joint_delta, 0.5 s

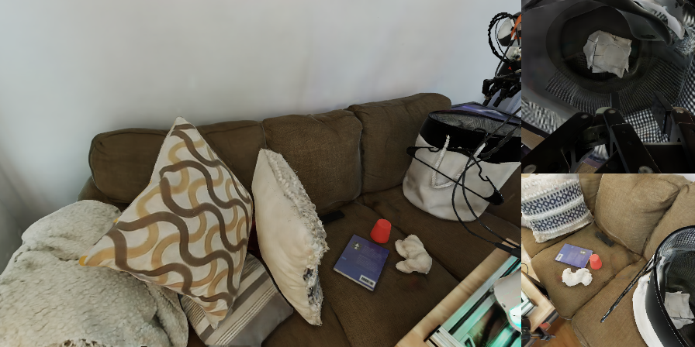R joints -55 42 1 -60 0 106 -13, 450 -624 564, 4 -4 -100, 66 75 -1, 35. Camera 85 724 881, 68 -45 -58, -52 -85 6

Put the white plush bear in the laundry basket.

R589218499051502636743501
